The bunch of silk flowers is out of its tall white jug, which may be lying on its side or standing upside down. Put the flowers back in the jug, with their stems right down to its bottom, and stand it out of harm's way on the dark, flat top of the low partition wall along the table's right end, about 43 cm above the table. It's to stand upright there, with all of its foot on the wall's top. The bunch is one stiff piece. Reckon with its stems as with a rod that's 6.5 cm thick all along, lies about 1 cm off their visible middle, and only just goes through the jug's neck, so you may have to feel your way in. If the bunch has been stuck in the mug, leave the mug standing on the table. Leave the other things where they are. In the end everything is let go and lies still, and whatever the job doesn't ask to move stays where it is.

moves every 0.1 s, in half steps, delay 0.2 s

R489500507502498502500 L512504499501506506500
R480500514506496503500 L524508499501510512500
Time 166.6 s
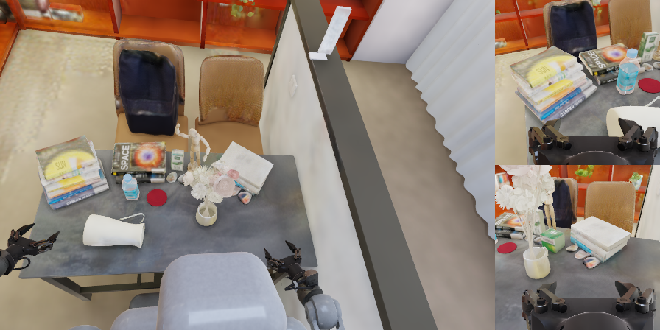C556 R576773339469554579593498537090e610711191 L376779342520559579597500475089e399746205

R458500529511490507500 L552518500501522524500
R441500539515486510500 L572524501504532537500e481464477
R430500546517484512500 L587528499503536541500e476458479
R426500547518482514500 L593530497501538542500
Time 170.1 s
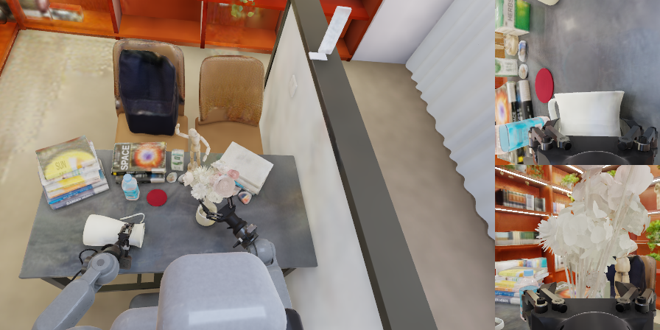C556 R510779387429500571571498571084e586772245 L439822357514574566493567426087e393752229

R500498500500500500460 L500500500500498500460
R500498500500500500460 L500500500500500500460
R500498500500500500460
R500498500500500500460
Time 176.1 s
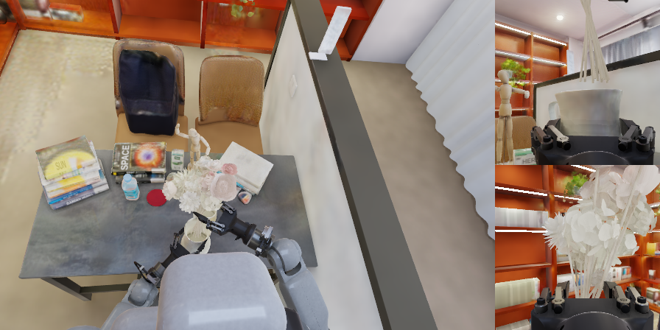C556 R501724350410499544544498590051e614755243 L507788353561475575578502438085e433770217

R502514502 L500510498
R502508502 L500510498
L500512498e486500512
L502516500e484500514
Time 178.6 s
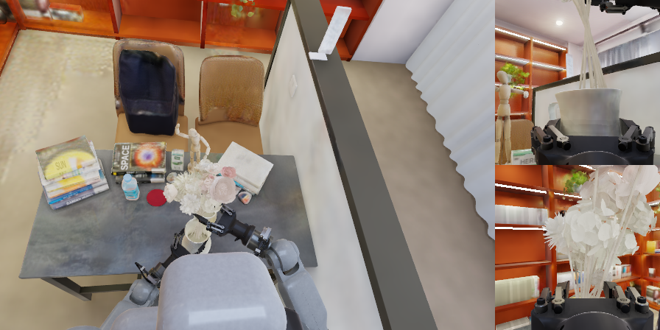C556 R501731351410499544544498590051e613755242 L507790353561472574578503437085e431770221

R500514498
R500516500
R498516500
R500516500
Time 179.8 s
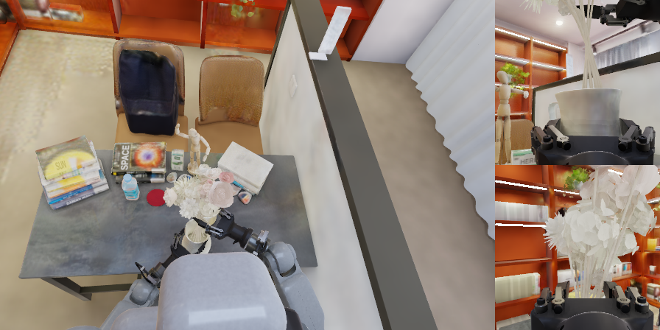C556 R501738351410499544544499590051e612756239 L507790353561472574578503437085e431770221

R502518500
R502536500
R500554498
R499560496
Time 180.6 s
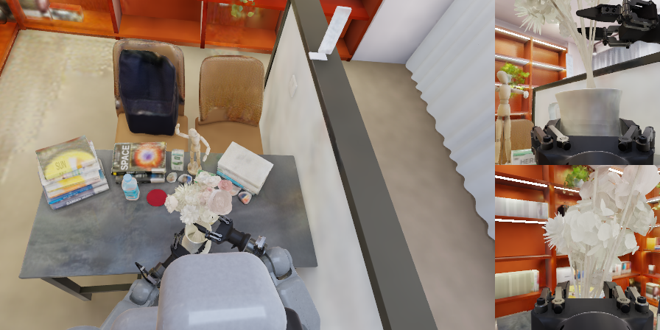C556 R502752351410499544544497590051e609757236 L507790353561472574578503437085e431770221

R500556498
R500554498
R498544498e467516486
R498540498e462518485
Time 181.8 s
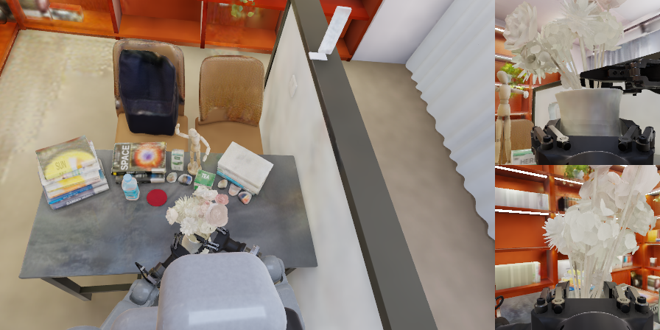C556 R502774350410499544544499590051e595764230 L507790353561472574578503437085e431770221

R500510500e475510493
R498506500e477508493
R501498504
hold
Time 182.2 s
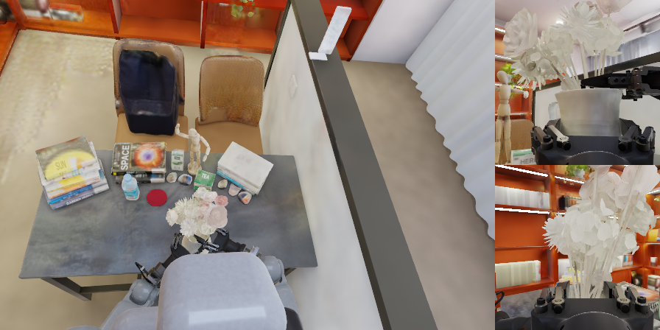C556 R502776350410499544544499590051e593765229 L507790353561472574578503437085e431770221

hold
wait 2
R500500502500500500540
R500500500500500500540
R502500500500500500533 L500502500500500500514
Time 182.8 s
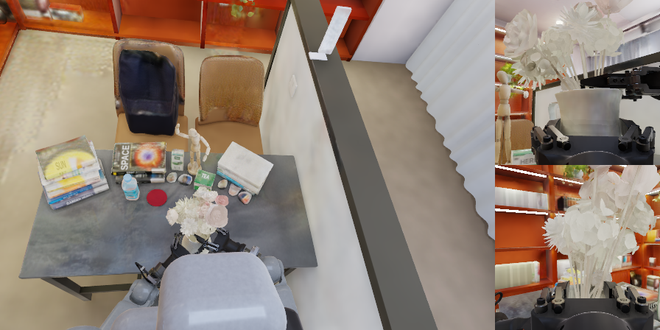C556 R502776350410499544544499590053e592765229 L507790353561472574578503437085e431770221

R502500500500500500514 L500502500500500500505
R511502495e493500491 L493500493
R522502489e498496486 L488496484
R543502479 L476494469
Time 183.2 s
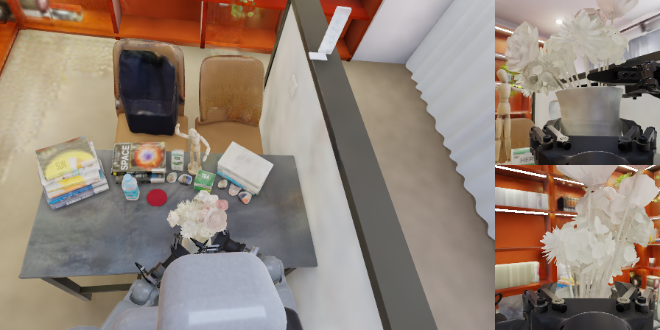C556 R502776350410499544544498590089e592765229 L507791353561473575578502437088e431770220

R560502471 L465492455
R560520469500504498500 L455488442496500503500
R550534470500508500500 L450480433491500505500
R531554474500512504500 L446468431491500507500
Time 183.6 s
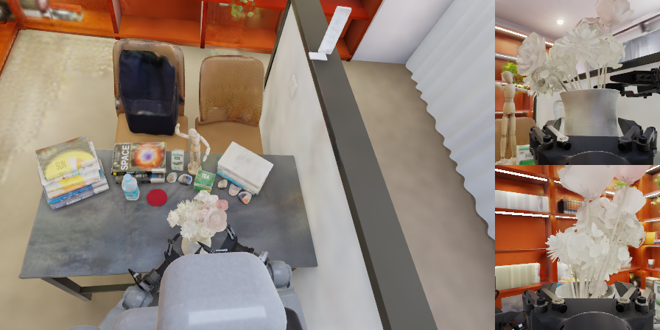C556 R511775346411498545545498589089e593762224 L501791345561474575578502437088e426766214

R518564482500514504500 L446466429487502508500
R508562487498514504500 L455468440489502507500
R503550488498510504500 L465470453493500505500e476446447
R501534490498506504500e507494495 L478478469e497466459
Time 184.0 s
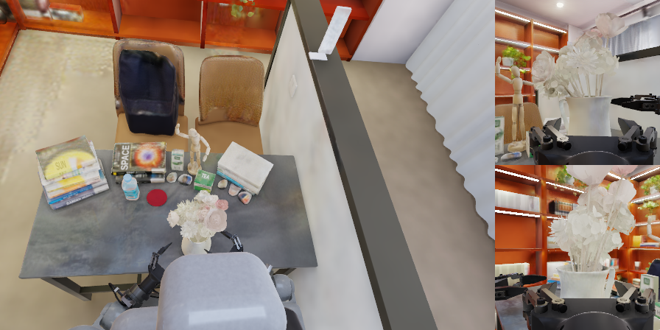C556 R517784342415495552552497585089e591760217 L490788331563486577578501437088e414754201

R501524494498504502500e518492498 L486484480498500502500
R499516492 L495488493
R499510494 L498490498
R500506496 L500492500
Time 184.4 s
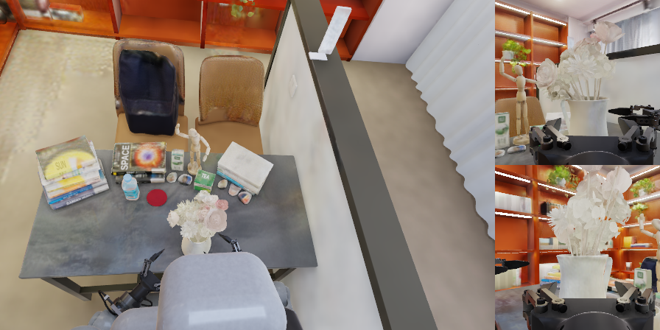C556 R517789341417493556556498583089e590759215 L485785325563490577578500437088e410746194

R500506498 L500494500
R500506498 L502494500
R498504498 L500494500
L500494500
hold
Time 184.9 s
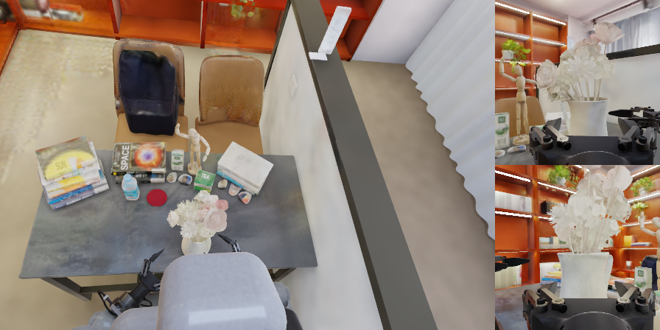C556 R517790341417494556556498583089e590759215 L485785325563490577578500437088e410746194

hold
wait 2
R489500507500498498500
R480500514499496496500
R460494527499494496500
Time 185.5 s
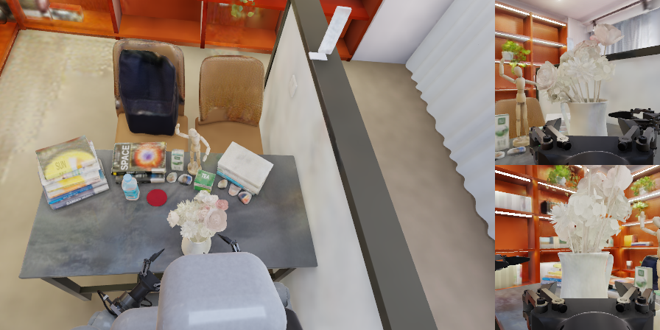C556 R517790341417494556556499583089e590759216 L485784325563490577578500437088e410746194

R443490537499492496500
R441488537
R447486534
R461492525
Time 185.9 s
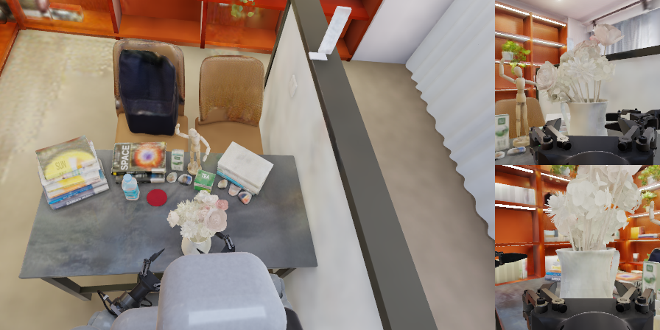C556 R510791345415499553553499585089e590762220 L485784325563490577578500437088e410746194

R470494518
R482498514
R487498508
R493500505502502500460
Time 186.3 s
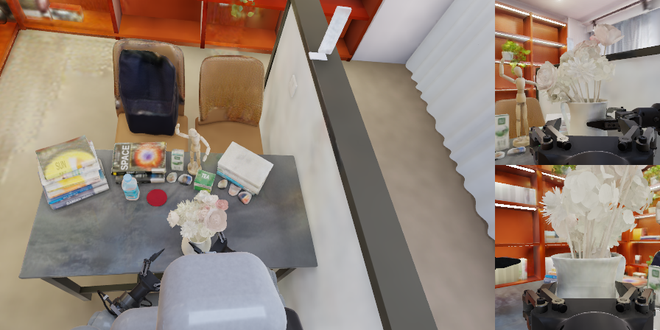C556 R502790350415498552552498585089e586766225 L485784325563490577578500437088e410746194

R496498503502500500460
R498500502500500502460
R500500502500500502460
R498500500500500500460
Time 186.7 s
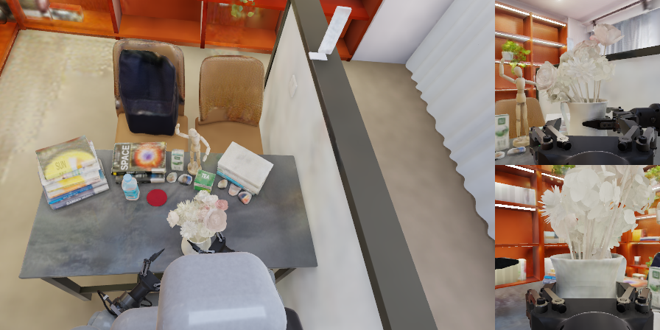C556 R501790351415498552552498585083e585766226 L485784325563490577578500437088e410746194

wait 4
R502488500
R504478500
R516446502502506500490
R530414506504510500490
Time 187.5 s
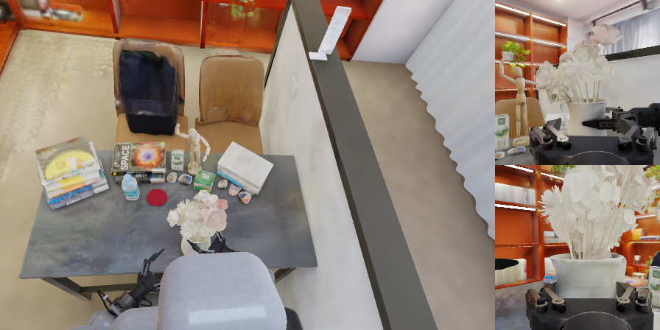C556 R500790351415499552552499585083e585766225 L485784325563490577578500437088e410746194

R543386507506512503490
R554380507506514503490
R567378508506518501490e541460461
R576374507506518501490e545456461
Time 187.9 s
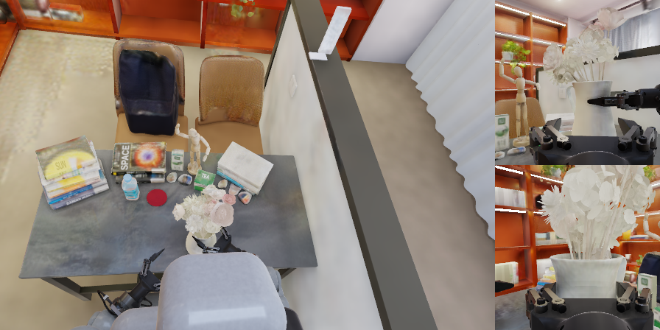C556 R507776352419500558558500581083e588762219 L485784325563490577578500437088e410746194

R578378502506516499490
R582380502506516499490
R588382505506516501490
R592384505508516499490
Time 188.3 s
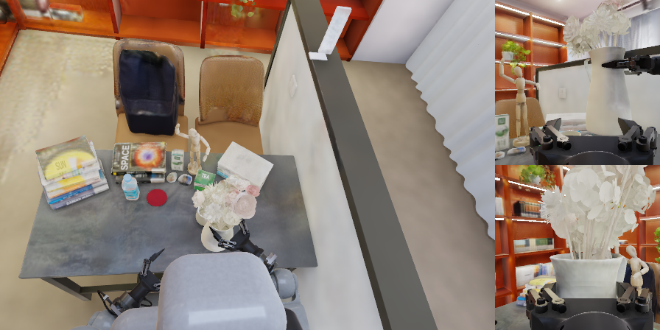C556 R522756353427500568568500573083e594755212 L485784325563490577578500437088e410746194

R594388506508514499490
R594390504506514499490
R592390503506514497490e523478493
R592390503506514497490e526484501
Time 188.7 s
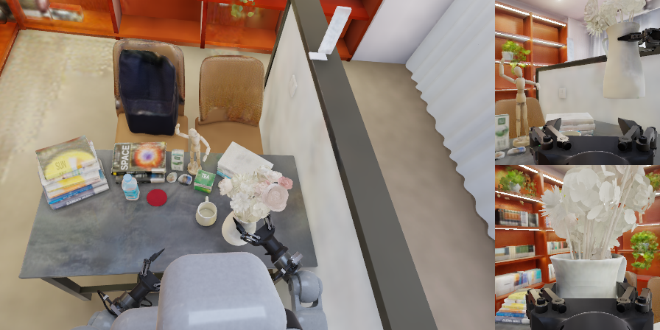C556 R539738355434499575575501566083e596750207 L485784325563490577578500437088e410746194

R592392503506514497490
R594392506506514497490
R592390505506514497490
R594388506508514497490
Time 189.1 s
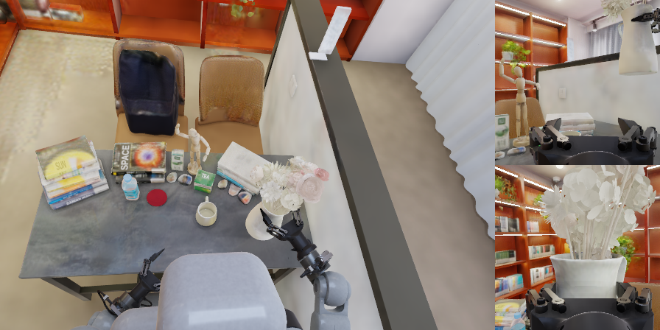C556 R562718356444500583583501556083e600747207 L485784325563490577578500437088e410746194

R596388506508514497490e565456514
R596390508506516497490e573438509
R594400508503514494490
R594400508505514495490
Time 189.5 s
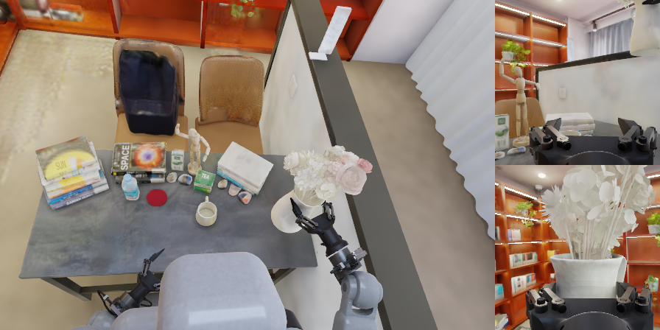C556 R581698357453498588588501547083e608744211 L485784325563490577578500437088e410746194

R602402509507520495490e551446510
R604408509506524497490e545436495
R607436511502530496490
R613448514502536496490
